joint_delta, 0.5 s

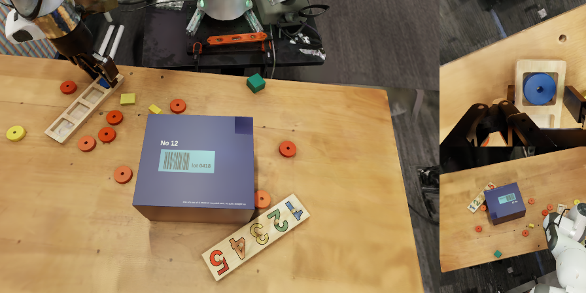R joints -23 10 -15 -132 10 136 -16, 396 -299 23, -4 13 -99, 51 86 9, 53. Camera 847 -32 556, -45 1 -89, 2 100 1

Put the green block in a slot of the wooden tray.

R513443507473476481558512
